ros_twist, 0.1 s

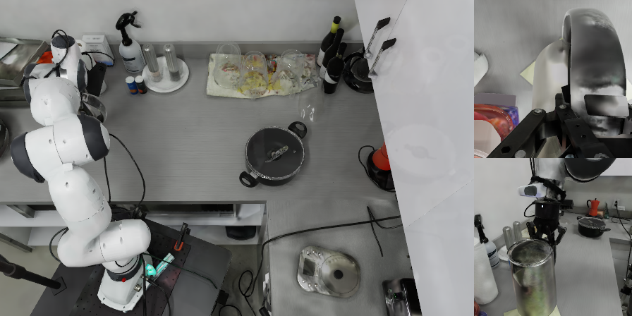R 472 421 263, -5 19 -98, -96 -29 -1, 39. Camera -122 -452 1474, 42 16 -89, 35 -94 0

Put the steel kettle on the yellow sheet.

twist: {linear: {x: -0.057, y: 0.106, z: -0.036}, angular: {x: 0.01, y: -0.01, z: 0.28}}
gripper: {position: 0.000}
